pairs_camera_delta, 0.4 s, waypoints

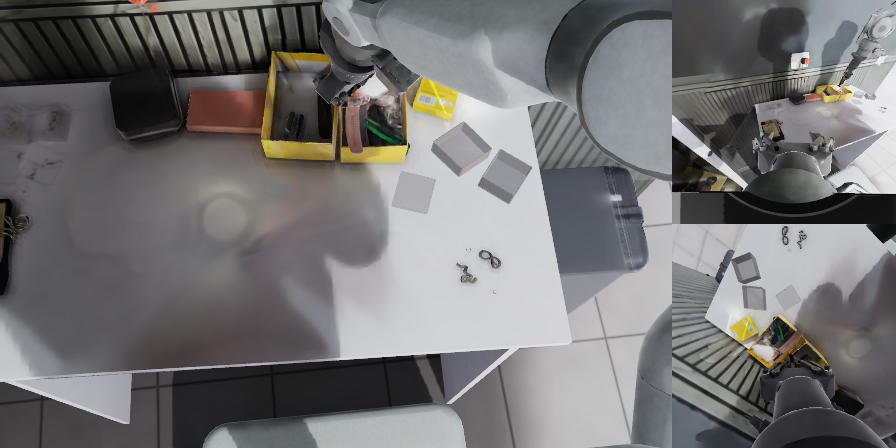R 7 -169 946, -9 15 99, -70 69 -17, 9. L -459 128 718, 25 -51 82, 96 26 -13, 89. Camera 915, 0 -37 -93

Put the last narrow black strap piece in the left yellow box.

R: position x=-48 y=-21 z=+17 rotation rx=+1.9 ry=-0.7 rz=+0.4 grip=-7
